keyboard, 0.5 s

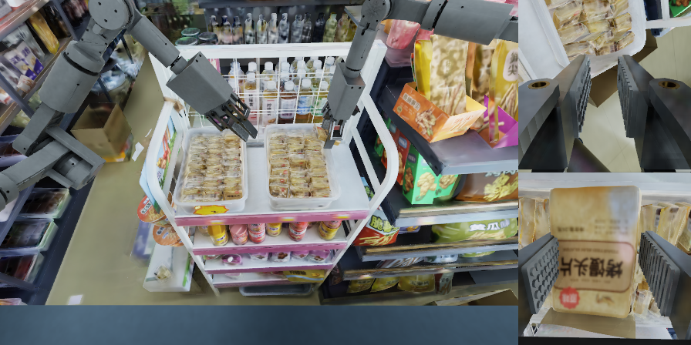R 190 493 516, -7 100 0, 3 0 -100, 50. L -29 404 440, 61 79 -7, 75 -61 -25, 18. Base. Head 0 52. Camera 666, 0 79 62, 100 0 0

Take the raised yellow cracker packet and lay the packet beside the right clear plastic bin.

R> d85 f58 w57 i1 l19 x2 L> a43 f36 s22 i11 e28 j12 z2
